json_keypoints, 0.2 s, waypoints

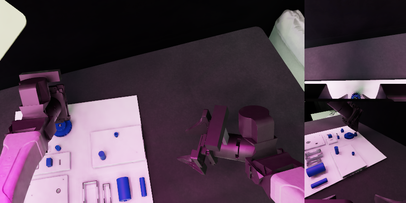R 335 -159 108, 56 72 -42, 79 -61 0, 73. L 569 142 50, 72 -12 -68, -18 -98 -2, 26. Camera 158 -2 769, 44 -15 -89, -32 -95 1
{"right": {"points": [268.1, -245.0, 157.8, 298.0, -130.1, 107.8, 371.9, -187.1, 108.2]}, "left": {"points": [482.4, 156.3, 132.1, 564.6, 119.3, 49.6, 572.8, 164.8, 50.3]}}

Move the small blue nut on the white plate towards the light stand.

{"right": {"points": [268.0, -245.0, 157.9, 297.7, -130.0, 107.8, 372.1, -187.5, 108.1]}, "left": {"points": [459.7, 138.0, 162.6, 541.2, 94.7, 82.4, 552.4, 140.1, 83.0]}}
